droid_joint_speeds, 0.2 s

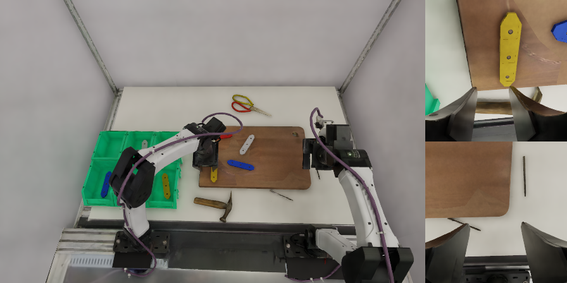R joints 0 62 58 -53 0 0, 251 -307 176, 56 -1 -83, -1 -100 0, 70. L joints -40 106 80 -52 -5 -39, 274 74 77, 20 -5 -98, -1 -100 5, 42. Camera -153 13 975, 52 4 -85, 3 -100 -3

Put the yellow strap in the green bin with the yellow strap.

[0.00, 0.00, 0.00, 0.00, 0.00, 0.00, 0.20, -0.06, 0.10, 0.06, 0.06, -0.03, -0.07, 0.51]
